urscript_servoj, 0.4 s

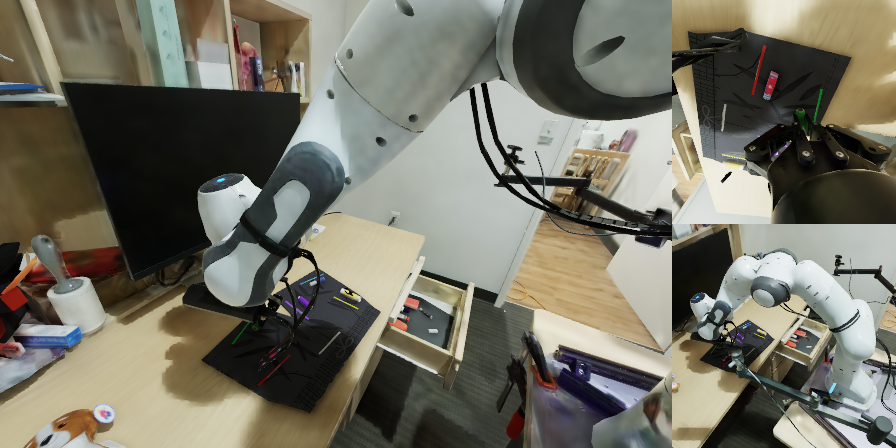R joints 24 46 -13 -99 1 145 85, 651 114 50, 4 -14 -99, 94 35 -2, 14. Camera 277 390 526, 49 -75 -45, -82 -57 6
servoj([0.4227, 0.8106, -0.2267, -1.7300, 0.0252, 2.5294, 1.4818])
rq_move(214)

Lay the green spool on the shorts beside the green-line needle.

servoj([0.4101, 0.8982, -0.2169, -1.6531, 0.0496, 2.5452, 1.4964])
rq_move(254)
